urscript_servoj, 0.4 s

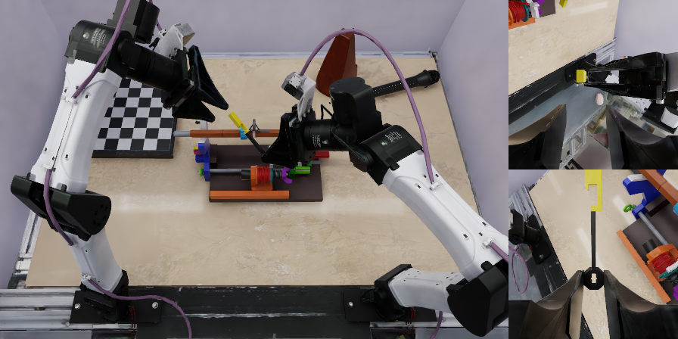R joints 31 71 68 -28 -38 9, 239 -37 278, 27 87 -41, 77 -45 -45, 20. L joints -19 106 130 -86 41 -37, 294 66 347, 12 -74 -66, 6 -66 75, 38. Camera -165 -13 957, 48 1 -88, 0 -100 -1
servoj([0.5338, 1.2391, 1.1933, -0.4961, -0.6610, 0.1513]) # right
rq_move(196) # right
servoj([-0.3402, 1.8441, 2.2672, -1.4927, 0.7207, -0.6384]) # left
rq_move(144) # left

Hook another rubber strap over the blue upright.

servoj([0.5342, 1.2408, 1.1964, -0.4873, -0.6770, 0.1498]) # right
rq_move(231) # right
